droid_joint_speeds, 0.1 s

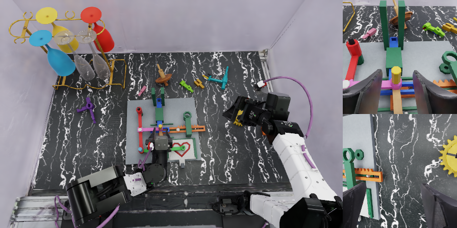R joints -8 80 52 -23 -25 13, 344 -273 136, 63 33 -70, -2 -90 -44, 77. L joints -67 114 33 86 -66 5, 289 26 118, 100 -1 4, -1 -100 2, 44. Camera 73 -3 839, 37 -2 -93, -2 -100 1

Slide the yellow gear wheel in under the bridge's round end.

[-0.11, 0.20, 0.08, 0.04, 0.38, -0.17, 0.15, 0.00, 0.00, 0.00, 0.00, 0.00, 0.00, 0.51]
